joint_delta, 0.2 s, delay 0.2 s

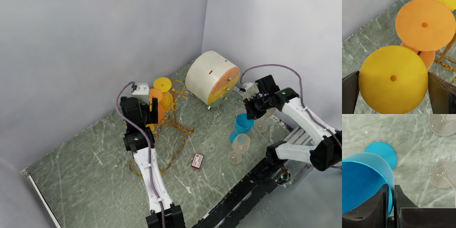R joints -14 56 51 -56 -9 -13, 208 -339 163, 51 3 -86, 1 -100 -3, 5. L joints -23 98 101 -27 18 10, 446 78 346, 70 -61 -38, -67 -74 -2, 76. Camera -65 369 1153, 43 -37 -82, -65 -76 0

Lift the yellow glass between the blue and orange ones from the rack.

R501502499494501500539 L506507527480507503484
